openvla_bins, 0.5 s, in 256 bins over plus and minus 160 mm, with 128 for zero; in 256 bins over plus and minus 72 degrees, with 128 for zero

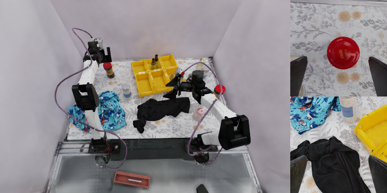R 128 -41 867, -95 -8 30, 26 -73 63, 90. L -306 -273 1039, -5 -40 92, 100 -9 2, 90. Camera 949, -3 -51 -86

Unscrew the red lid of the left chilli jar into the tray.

100 160 135 136 106 113 255 129 128 133 128 128 128 255
